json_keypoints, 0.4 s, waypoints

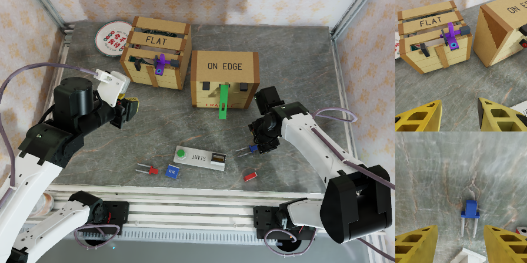R 247 -218 63, 4 6 -100, -93 -36 -5, 48. L 300 178 249, 70 -36 -62, -45 -89 0, 37. Camera 10 -29 844, 32 2 -95, 3 -100 -1
{"right": {"points": [242.6, -224.7, 182.5, 278.6, -205.8, 64.6, 215.5, -230.1, 60.9]}, "left": {"points": [216.4, 221.4, 323.0, 287.6, 153.2, 248.9, 313.4, 203.7, 248.9]}}

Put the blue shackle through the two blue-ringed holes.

{"right": {"points": [235.8, -227.5, 181.7, 266.5, -209.4, 62.4, 204.2, -233.5, 61.4]}, "left": {"points": [216.5, 221.4, 323.2, 287.9, 153.6, 249.1, 313.2, 203.2, 249.1]}}
